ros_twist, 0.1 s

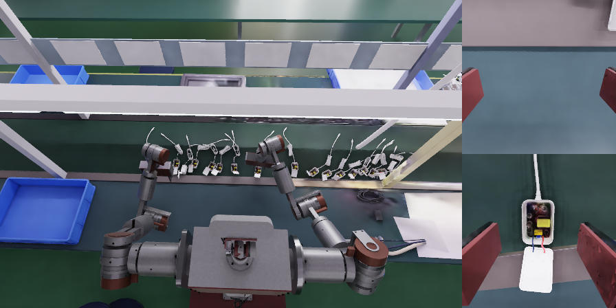R 558 -101 80, 20 -2 -98, -13 -99 -1, 55. L 465 427 87, -2 1 -100, 0 -100 -1, 84. Camera -127 9 1393, 50 3 -86, 4 -100 -2

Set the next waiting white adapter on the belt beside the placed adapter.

right_twist: {linear: {x: -0.014, y: 0.012, z: -0.015}, angular: {x: 0.00, y: 0.00, z: 0.02}}
right_gripper: {position: 0.055}
left_twist: {linear: {x: 0.000, y: 0.000, z: 0.000}, angular: {x: 0.00, y: 0.00, z: 0.00}}
left_gripper: {position: 0.083}
